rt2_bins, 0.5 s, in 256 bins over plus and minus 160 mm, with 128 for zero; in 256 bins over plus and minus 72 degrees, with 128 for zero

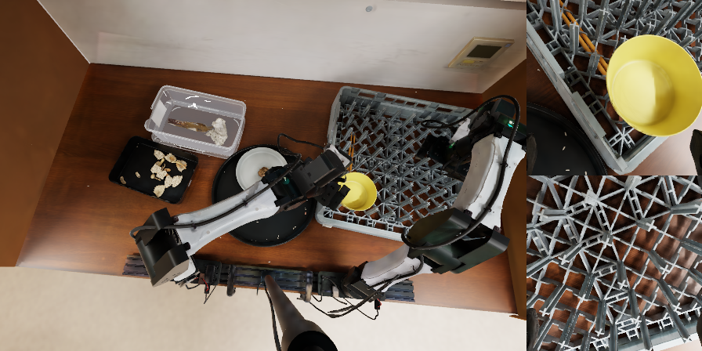R 345 -435 210, 13 -7 -99, -48 -88 0, 93. L 264 -140 217, 37 -56 -74, -66 -72 22, 91. Camera 26 31 905, 33 2 -94, 9 -100 1

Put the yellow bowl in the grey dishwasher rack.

0 128 128 128 128 128 128 1 126 128 128 128 128 128 1
